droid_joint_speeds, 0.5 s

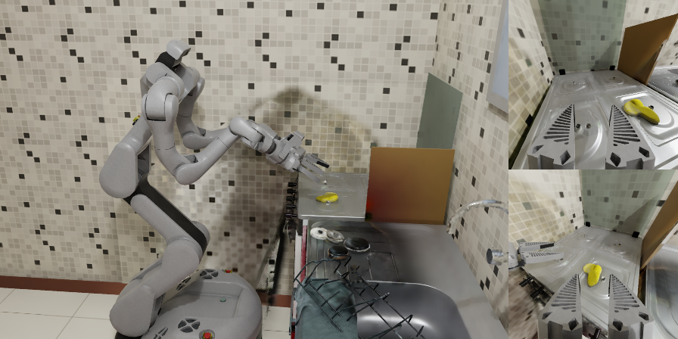R joints -51 14 -31 -128 -52 -79 42, 544 67 119, 68 40 -62, 50 -86 0, 71. L joints 68 17 -15 -121 -11 38 -24, 595 287 78, 88 -24 -41, -26 -96 0, 84. Base. Camera 537 -1796 825, -12 93 -34, 99 13 0

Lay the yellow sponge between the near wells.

[0.01, 0.00, 0.00, 0.21, 0.69, 0.18, -0.79, 0.41, 0.00, 0.00, 0.00, 0.00, 0.00, 0.00, 0.00, 0.29, 0.000, 0.000, 0.000]
